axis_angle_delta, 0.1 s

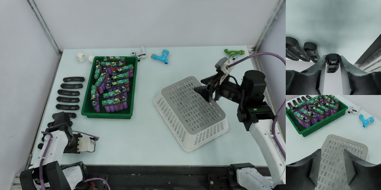R 302 -168 281, 63 76 -18, 77 -64 -1, 42. L 147 418 35, 10 21 -97, -99 -1 -11, 25. Camera -177 4 963, 54 6 -84, 2 -100 -6

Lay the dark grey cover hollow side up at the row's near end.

right gripper: 4.2
left position: 0.8 0.2 -1.1; rotation: -0.36 0.93 0.02 5.3; gripper: 0.0
